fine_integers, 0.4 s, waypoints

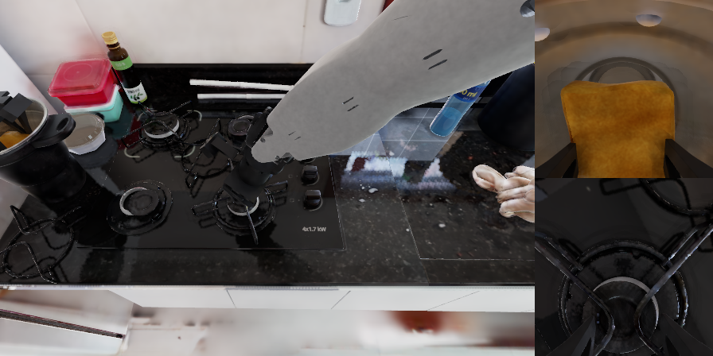R 468 113 68, 17 31 -94, 88 -48 0, 51. L 531 569 141, -2 -15 -99, -100 8 1, 61. Base. Head 0 54. Camera 160 59 538, 59 0 -81, 0 -100 0
46840,11295,6761,-25166,-14840,-4588,5096,53072,56895,14113,20439,-22243,1475,6057,0,0,0,0,9472

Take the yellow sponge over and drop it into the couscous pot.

46832,11293,6235,-25190,-14891,-4591,5216,53014,56766,12847,20394,-22251,1447,1918,0,-2,3,0,9472
